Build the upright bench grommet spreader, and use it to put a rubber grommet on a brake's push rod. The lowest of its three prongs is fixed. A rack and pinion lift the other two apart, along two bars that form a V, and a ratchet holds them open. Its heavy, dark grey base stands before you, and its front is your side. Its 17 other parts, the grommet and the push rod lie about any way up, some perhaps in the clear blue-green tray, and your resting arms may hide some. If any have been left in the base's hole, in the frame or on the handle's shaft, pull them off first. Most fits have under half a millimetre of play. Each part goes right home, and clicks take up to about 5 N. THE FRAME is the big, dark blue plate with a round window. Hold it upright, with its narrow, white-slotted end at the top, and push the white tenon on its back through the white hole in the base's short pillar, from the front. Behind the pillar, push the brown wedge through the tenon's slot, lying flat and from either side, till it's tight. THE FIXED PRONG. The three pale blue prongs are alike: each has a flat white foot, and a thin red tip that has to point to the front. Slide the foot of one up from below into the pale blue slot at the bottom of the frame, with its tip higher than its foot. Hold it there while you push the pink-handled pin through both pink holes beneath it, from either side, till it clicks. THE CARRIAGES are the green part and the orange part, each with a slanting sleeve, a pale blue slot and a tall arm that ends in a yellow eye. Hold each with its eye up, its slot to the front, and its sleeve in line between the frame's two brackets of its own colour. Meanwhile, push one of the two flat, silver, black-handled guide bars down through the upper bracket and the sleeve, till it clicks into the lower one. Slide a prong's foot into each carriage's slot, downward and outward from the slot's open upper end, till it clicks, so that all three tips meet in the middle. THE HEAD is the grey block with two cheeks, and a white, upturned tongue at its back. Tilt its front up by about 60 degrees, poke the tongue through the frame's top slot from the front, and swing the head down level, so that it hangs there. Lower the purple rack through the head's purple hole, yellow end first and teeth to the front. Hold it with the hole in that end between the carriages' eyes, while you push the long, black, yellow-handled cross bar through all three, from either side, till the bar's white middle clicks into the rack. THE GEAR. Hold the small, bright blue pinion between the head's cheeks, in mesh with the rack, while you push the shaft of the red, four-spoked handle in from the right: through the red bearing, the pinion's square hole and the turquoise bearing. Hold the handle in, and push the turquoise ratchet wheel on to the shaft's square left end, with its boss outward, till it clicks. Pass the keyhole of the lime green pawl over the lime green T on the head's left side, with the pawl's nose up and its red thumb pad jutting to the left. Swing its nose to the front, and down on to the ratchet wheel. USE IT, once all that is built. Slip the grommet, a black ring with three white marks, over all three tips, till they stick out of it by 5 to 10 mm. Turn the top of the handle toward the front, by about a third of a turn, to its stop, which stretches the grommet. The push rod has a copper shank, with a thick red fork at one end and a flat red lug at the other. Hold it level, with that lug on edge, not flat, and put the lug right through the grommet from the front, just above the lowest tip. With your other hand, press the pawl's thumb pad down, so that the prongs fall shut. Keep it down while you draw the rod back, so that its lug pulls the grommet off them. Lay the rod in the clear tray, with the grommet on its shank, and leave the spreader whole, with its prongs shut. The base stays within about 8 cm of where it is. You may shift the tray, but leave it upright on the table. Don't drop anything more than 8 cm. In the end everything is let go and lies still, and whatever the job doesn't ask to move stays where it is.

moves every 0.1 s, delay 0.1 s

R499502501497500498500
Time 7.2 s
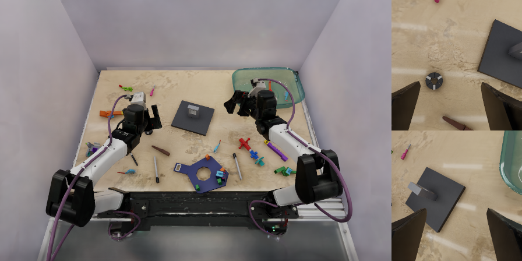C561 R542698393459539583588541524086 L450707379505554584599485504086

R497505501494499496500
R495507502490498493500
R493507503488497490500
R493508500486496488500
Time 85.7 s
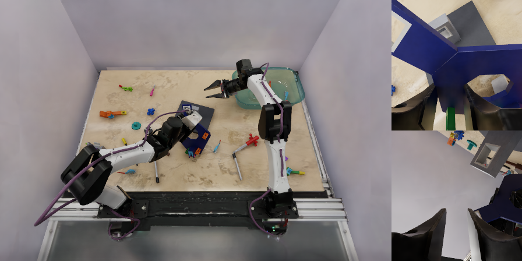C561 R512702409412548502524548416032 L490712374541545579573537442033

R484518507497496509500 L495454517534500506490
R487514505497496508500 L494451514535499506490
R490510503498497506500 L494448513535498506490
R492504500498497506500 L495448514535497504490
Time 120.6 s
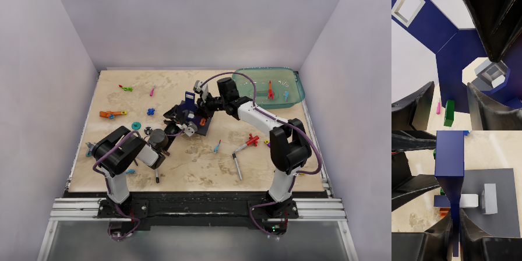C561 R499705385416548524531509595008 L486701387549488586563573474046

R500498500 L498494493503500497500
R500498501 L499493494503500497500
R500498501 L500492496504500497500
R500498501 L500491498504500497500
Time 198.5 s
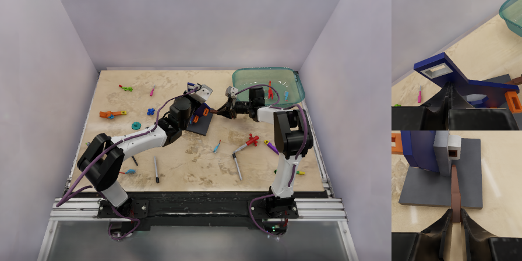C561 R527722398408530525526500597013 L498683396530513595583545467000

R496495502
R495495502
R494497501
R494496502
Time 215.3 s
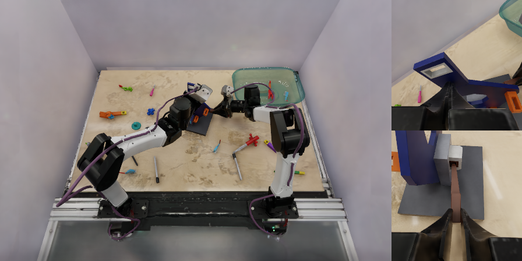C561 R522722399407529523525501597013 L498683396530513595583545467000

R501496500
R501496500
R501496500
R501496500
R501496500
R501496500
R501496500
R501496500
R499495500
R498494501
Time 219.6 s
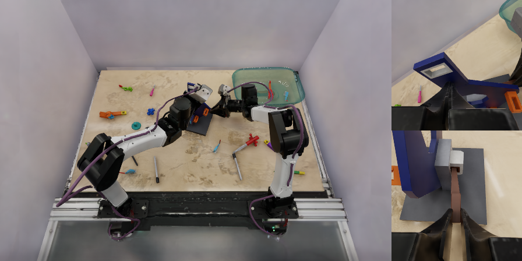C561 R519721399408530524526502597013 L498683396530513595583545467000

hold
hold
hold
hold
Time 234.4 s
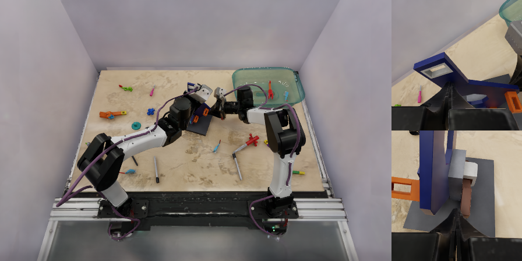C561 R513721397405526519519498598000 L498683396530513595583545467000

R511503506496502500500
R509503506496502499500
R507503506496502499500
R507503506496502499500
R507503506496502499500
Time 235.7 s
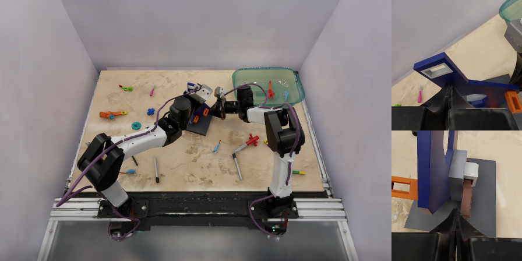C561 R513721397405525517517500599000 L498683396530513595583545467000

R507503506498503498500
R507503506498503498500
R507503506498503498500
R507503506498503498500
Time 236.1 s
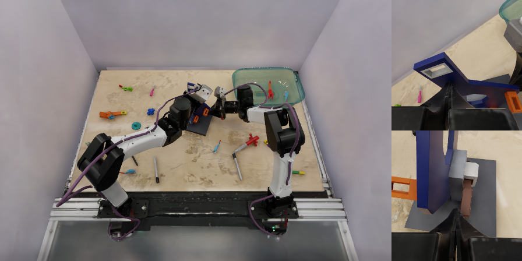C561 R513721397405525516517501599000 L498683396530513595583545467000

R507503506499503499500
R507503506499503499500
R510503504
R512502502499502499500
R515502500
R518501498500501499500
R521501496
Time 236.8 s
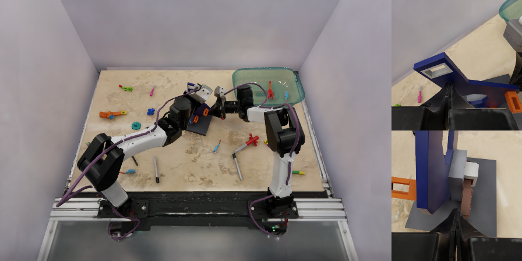C561 R513721397405526516517501599000 L498683396530513595583545467000

R522501494500501500500
R520501494
R517501496
R508499492
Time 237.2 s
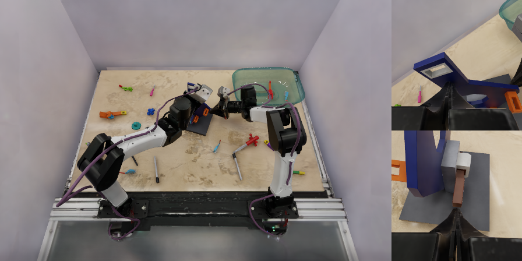C561 R519722400406526521522497598000 L498683396530513595583545467000

R495499481495494502500
R489499477493492503500
R489500477493491503500
R488500478493491503500
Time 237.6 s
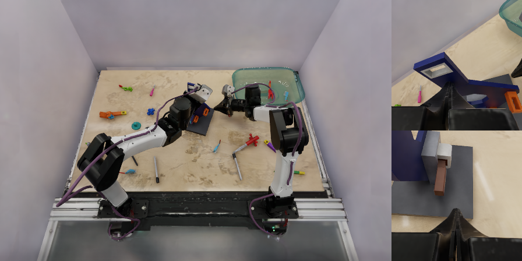C561 R523722403408527527526494596000 L498683396530513595583545467000

R488501479492491503500
R489503478491491503500
R489506476490491503500
R489509474489491503500
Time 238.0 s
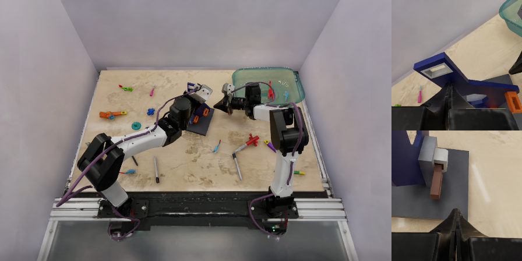C561 R523720405408526528526490596000 L498683396530513595583545467000

R489510472488491503500
R489509472488491503500
R489508473488491503500
R490507473489492503500
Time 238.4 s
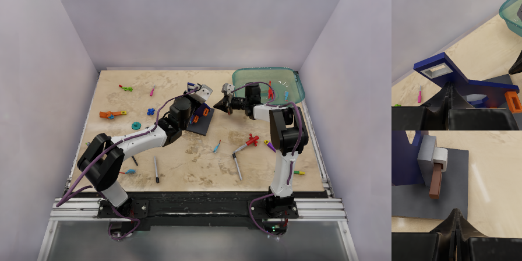C561 R523721405408527527526491596000 L498683396530513595583545467000

R490506475490492503500
R491504479492493503500
R494504484494495502500
R498503490496497501500
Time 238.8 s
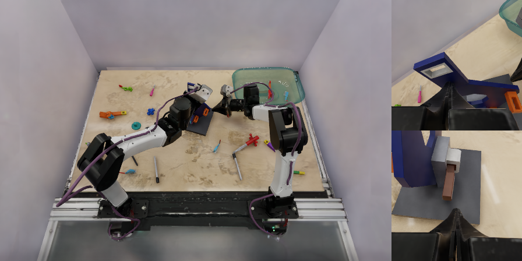C561 R520722401406526520520497598000 L498683396530513595583545467000

R500502495
hold
hold
R501499502
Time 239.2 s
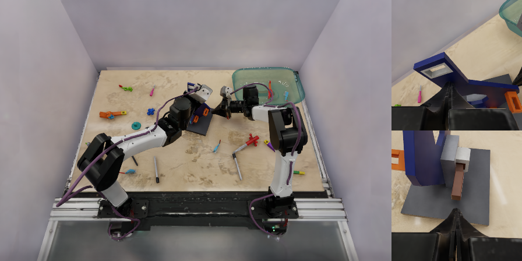C561 R520722398405526517518501598000 L498683396530513595583545467000

R501499502
R501499502
R501499502
R501499502
R501499502
R501499502
R501499502
R500499502
R498499502
R496499501
R494499501
R493499501
R492499500
R492499501
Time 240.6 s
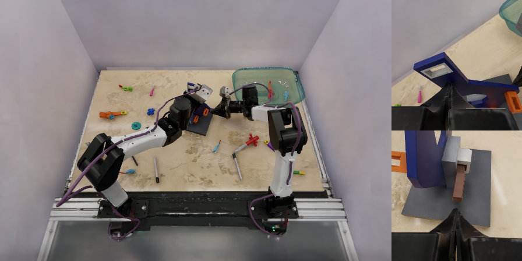C561 R519722398405526517518501598000 L498683396530513595583545467000

R493499501
R493498503
R494499503
R494499503
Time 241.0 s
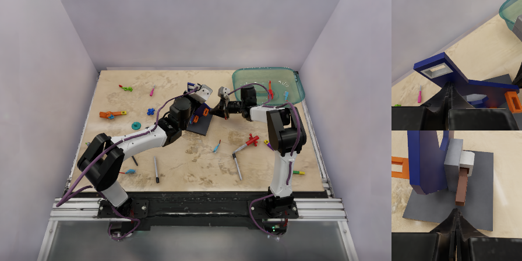C561 R517722397405526517517501598000 L498683396530513595583545467000

R494499503
R493499503
R493499503
R495500503
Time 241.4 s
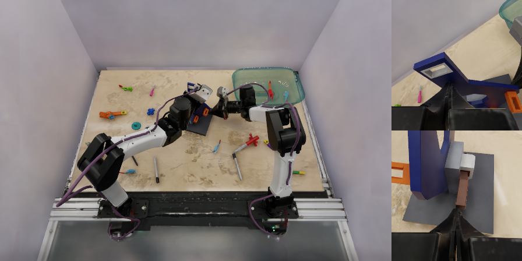C561 R516722397405526517517501598000 L498683396530513595583545467000

R496500503
R497500503
R497500503
R497500503
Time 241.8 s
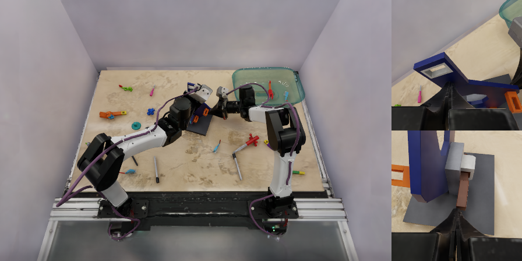C561 R516722397405526517518501598000 L498683396530513595583545467000

R497500503
R497500503
R498500503
R498500503
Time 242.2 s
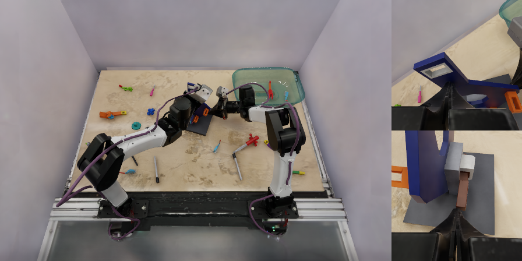C561 R516722397405526517518502598000 L498683396530513595583545467000

R498500503
R498499503
R498499502
R498499502
R498499502
R498499502
R498499502
R498499502
R498499503
R498499504
R499499504
R499499505
R500499506
R498498506
R497496506503499501500
R495495506504498501500
R493494506504498501500
R491494506505498501500
R490493506505498501500
R488492506506497502500
R487491506506497502500
R487491506506497502500
R487491507507497501500
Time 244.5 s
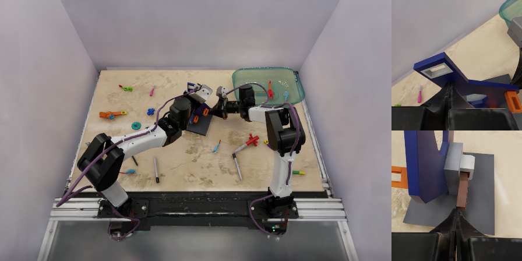C561 R515722397405526517519503598000 L498683396530513595583545467000

R487491507507497501500
R487491507507497501500
R487491507507497501500
R487491506507497502500
R487491506507497502500
R487491507507497501500
R487491507507497501500
R487491507507497501500
R487491506507497501500
R487491506507497501500
R487491506507497501500
R487491506507497501500 L499500496
R487491506507497502500 L498500493
R487490506507497502500 L497501491
R487490506507497502500 L496501489
R487491506507497501500 L497498487500501500500
R487491506507497501500 L498494486
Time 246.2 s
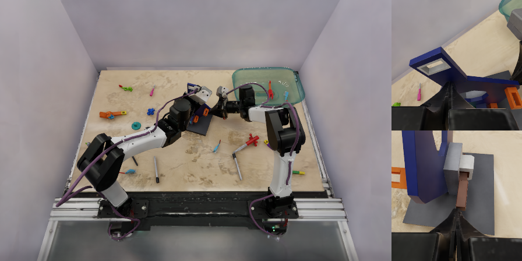C561 R515722398405526517519503598000 L497685395530515594582546467000

R487491506507497501500 L499493486
R487491505507497501500 L500495488
R487491505507497501500 L499498491
R487491505507496501500 L499498493
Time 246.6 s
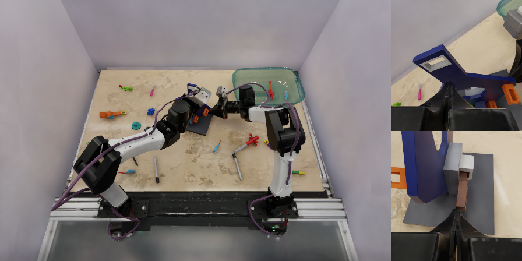C561 R515722398405526517519503598000 L497684393531514594582546466000

R487491505507496501500 L498499494
R487490505507496501500 L498498494
R487491506507497501500 L498498494
R487491506507497501500 L499498495
R487491506507497501500 L499498496
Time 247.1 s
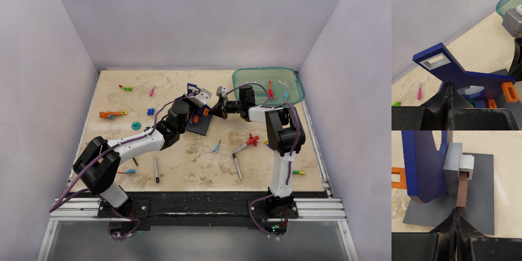C561 R515722398405526517519503598000 L497684392531514594582546466000

R487491506507497501500 L499500498
R487491505507497501500 L498502500
R487491505507497501500 L499503500
R487491505507496501500 L499502500
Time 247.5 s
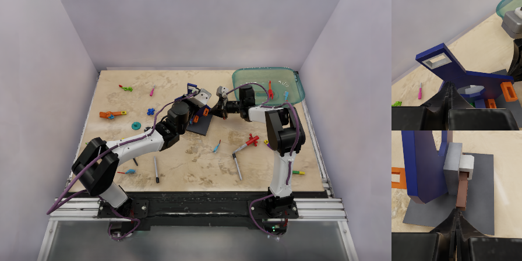C561 R515722398405526517519503598000 L497683391531513594583545467000

R487490505507496501500
R487491505507496501500
R487491506507497501500
R487491506507497501500
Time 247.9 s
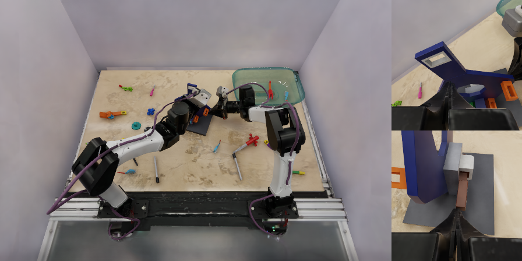C561 R515722398405526517519503598000 L497683391531514594582546467000

R492493504506497501500 L493501499497499499500
R496494502504498501500 L486501497496497498500
R501495501503498501500 L475502507492494497500
R507497500502499500500 L467503518490492496500
R507497500 L472504521491493497500
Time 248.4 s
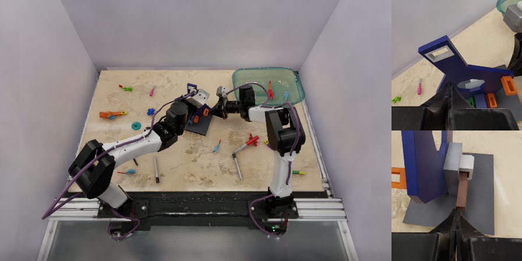C561 R516722398405526517519503598000 L493684390529517594584543467000

R510498499 L473504526491493495514
R514500497500500500500 L478502528491494493508
R515500497 L484501525493496493507
R514500496 L479507529492495493509
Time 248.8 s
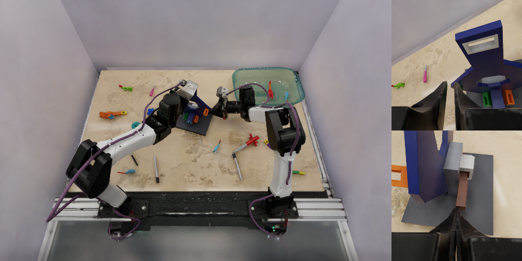C561 R516722398405526517518500598000 L483685396520525595588538472009

R513499496497501500500 L478515530491496493513
R512499496496501500500 L477518531490496493510
R512498496496501500500 L475520533491496491514
R512498496496501501500 L475521533492497490513
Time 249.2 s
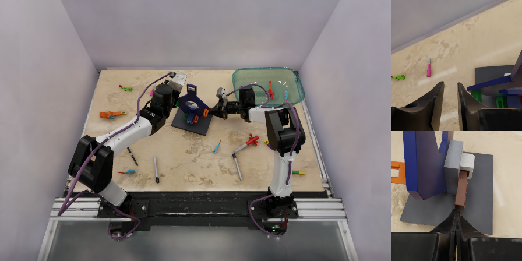C561 R516723398405526518518499598000 L473689404514531594592531476021

R511498495496500501500 L478521532494498490510
R509497495496500501500 L478523532495499490514
R504494496497499501500 L479524531497500490513
R499492495 L480522532499500489509
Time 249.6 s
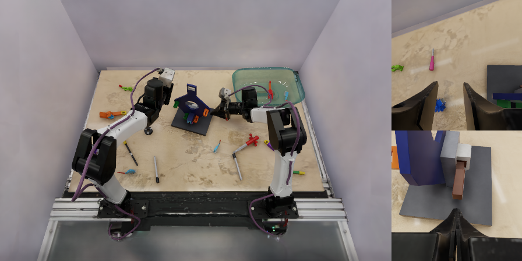C561 R519724398406527519520502598000 L463698411510539592595523480040

R497492496 L479520532502501489500
R498494498 L479521531504501489500
R498497499 L479521529504502489500
L478526526505502490500
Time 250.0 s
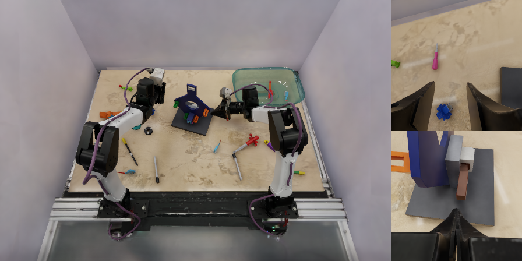C561 R519722396405526517519503598000 L455706418510540591597514483045

L476532522504503490500
L477533520504503491500
L480532519504503492500
L485526519505503493500
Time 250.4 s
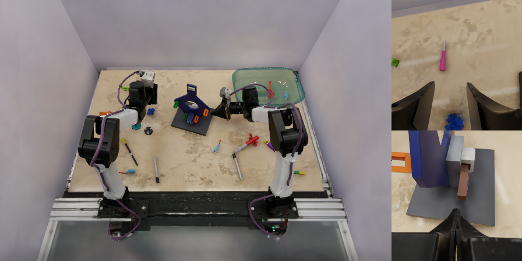C561 R519722396405526517519503598000 L446716422512539591599507485045

L489522518506504494500
L491519515505504495500
L493515513505503496500
L496512512504503497500
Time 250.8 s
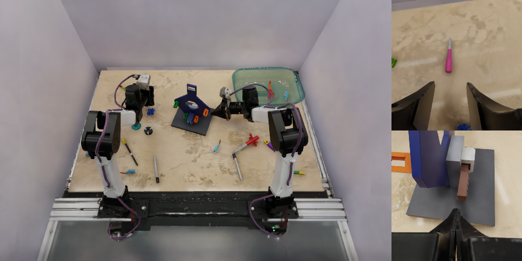C561 R519722396405526517519503598000 L442723426514537592599503484045

L499510512504503498500
L500510512503503498500
L499509513503502498500
L498507515504502498500
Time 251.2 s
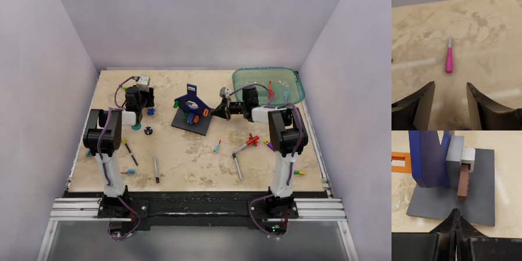C561 R519722396405526517519503598000 L441727427515537592599501483045

L498504517504501498500
L498501518505501498500
L498497517505501499500
L498494515506501499500
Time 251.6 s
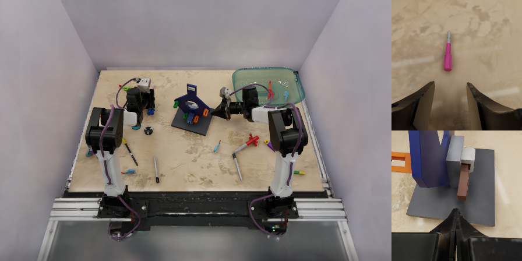C561 R519722396405526517519503598000 L442731428516538591599501483045

L497493514505501499500
L497494513505501499500
L497495513505501499500
L497495512504501499500
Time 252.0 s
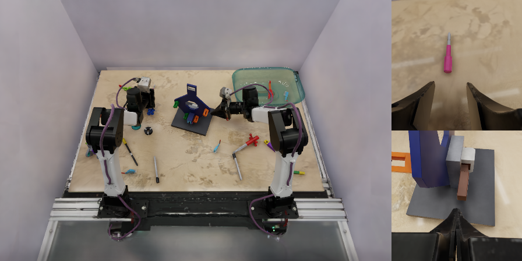C561 R519722396405526517519503598000 L442730428516537592599501483045

L498495511504501499500
L499496506503501499500
L500497503
hold
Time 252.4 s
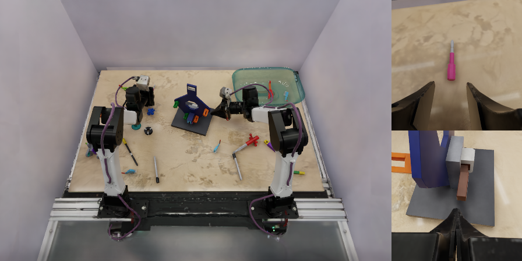C561 R519722396405526517519503598000 L441729431516534593598501483045

hold
L500502499
L500502499
L500502499
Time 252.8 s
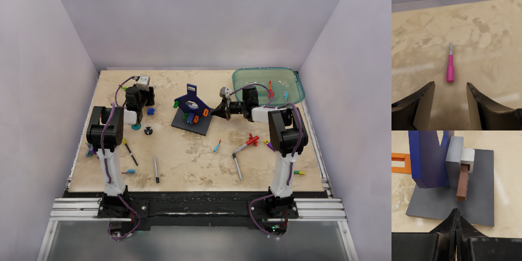C561 R519722397405526517519503598000 L441729432517533593598500482045

L500502499
L499502499
L499502499
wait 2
L500506504
L501511508
L501511510
L502507509
L502500507
L502497508
